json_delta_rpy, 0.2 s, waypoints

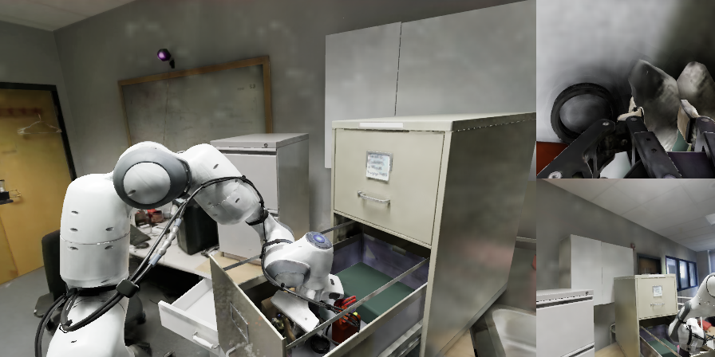R 428 -255 159, 11 19 -98, 18 96 21, 37. Camera -171 -547 806, 81 53 -24, 54 -84 -4

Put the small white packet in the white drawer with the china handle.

{"arm": {"position": {"x": -0.9, "y": 0.9, "z": 36.9}, "rotation": {"roll": 0.3, "pitch": 0.3, "yaw": 0.0}, "grip": 0.00}}
